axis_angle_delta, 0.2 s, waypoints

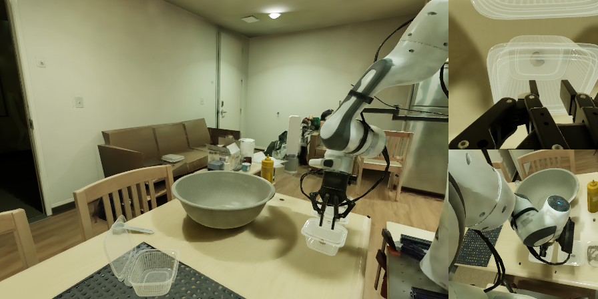R 310 21 73, 0 38 -93, -100 0 1, 30. Camera 229 747 463, 54 -81 -23, -83 -56 2

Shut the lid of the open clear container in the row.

position: 0.4 -0.4 -0.5; rotation: -0.29 -0.41 0.87 0.6; gripper: 3.0
